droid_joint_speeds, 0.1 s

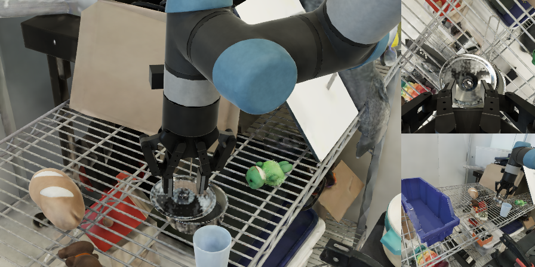R joints -205 -55 108 -146 -87 16, 597 -118 59, 7 3 -100, -65 -76 -7, 38. Camera 210 364 558, 50 -67 -55, -80 -60 0

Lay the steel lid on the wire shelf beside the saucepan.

[0.00, 0.00, 0.00, 0.00, 0.00, 0.00, 0.56]
